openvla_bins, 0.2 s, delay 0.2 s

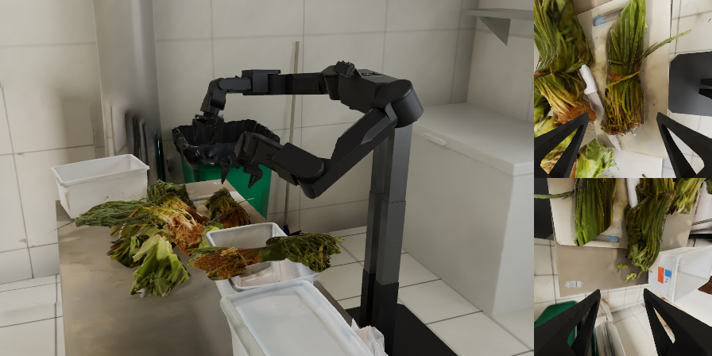R -255 -150 2206, -29 96 -1, -80 -25 -54, 62. L -109 17 1978, -32 84 43, 92 16 37, 99. Camera 833, 0 -94 -34

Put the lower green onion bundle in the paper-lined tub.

128 128 128 128 128 128 157 124 127 134 129 130 126 255
